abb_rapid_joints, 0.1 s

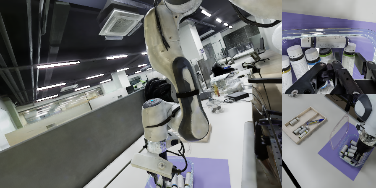R joints 22 30 -8 -136 -46 186 138, 505 192 40, 29 8 -95, 92 24 30, 28. Camera 138 466 434, 71 -70 -6, -67 -64 -38
MoveAbsJ [22.4,30.3,-8.3,-136.4,-46.3,186.4,137.6], vmax, fine, tool0;
g_MoveTo 28.4;

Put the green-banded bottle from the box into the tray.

MoveAbsJ [21.5,33.0,-7.2,-133.2,-45.8,185.7,136.8], vmax, fine, tool0;
g_MoveTo 28.5;
